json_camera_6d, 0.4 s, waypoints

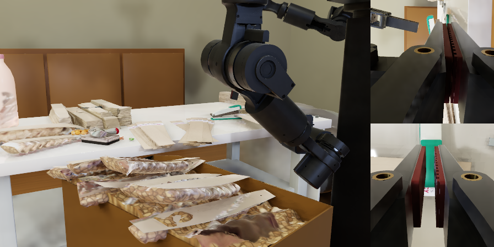R 186 -106 1338, -21 97 16, -18 -20 96, 6. L 265 0 1074, -11 -12 99, 2 99 13, 1. Camera 257, 0 -98 -20
{"right": {"position": [0.186, -0.106, 1.338], "rotation": [-0.963, -0.170, -0.210, -0.176, -0.196, 0.965], "gripper": 0.006}, "left": {"position": [0.265, 0.000, 1.074], "rotation": [0.994, -0.031, 0.108, 0.017, 0.992, 0.127], "gripper": 0.001}}

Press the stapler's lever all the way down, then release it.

{"right": {"position": [0.218, -0.146, 1.324], "rotation": [-0.944, -0.225, -0.241, -0.181, -0.257, 0.949], "gripper": 0.037}, "left": {"position": [0.275, 0.003, 1.060], "rotation": [0.997, -0.019, 0.076, 0.010, 0.992, 0.123], "gripper": 0.000}}
